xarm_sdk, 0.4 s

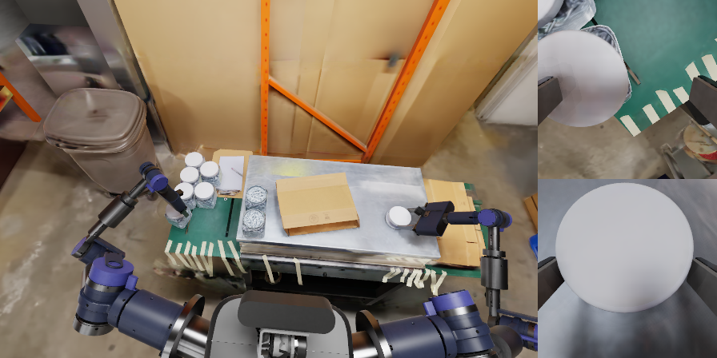R 488 -519 223, 31 49 -81, 84 -54 0, 88. L 477 462 152, -1 -14 -99, -58 -81 12, 90. Camera -89 31 1360, 53 3 -85, 9 -100 2
right.set_servo_cartesian([487.5, -519.2, 222.5, 180.0, -35.9, 57.6])
right.set_gripper_position(828)
left.set_servo_cartesian([476.6, 461.9, 151.6, 173.1, -4.2, -35.2])
left.set_gripper_position(850)

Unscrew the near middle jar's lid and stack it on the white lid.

right.set_servo_cartesian([487.5, -519.1, 222.4, 180.0, -35.9, 57.5])
right.set_gripper_position(449)
left.set_servo_cartesian([469.5, 504.8, 153.3, 179.8, -0.1, -28.1])
